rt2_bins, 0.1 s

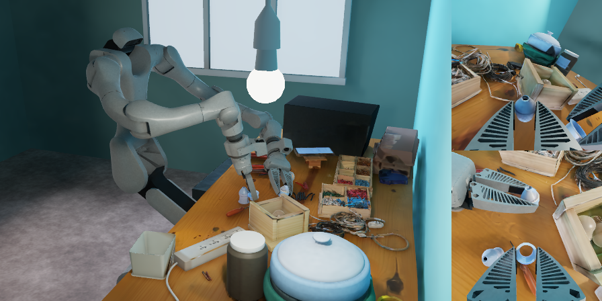R 547 -80 78, 19 25 -95, 55 -83 -11, 40. L 646 -21 76, 42 -81 -42, -74 -57 36, 41. Camera 1074 -1590 828, -36 87 -34, 92 39 0

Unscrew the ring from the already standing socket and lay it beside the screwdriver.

0 129 127 121 124 130 125 178 132 124 120 142 114 124 193
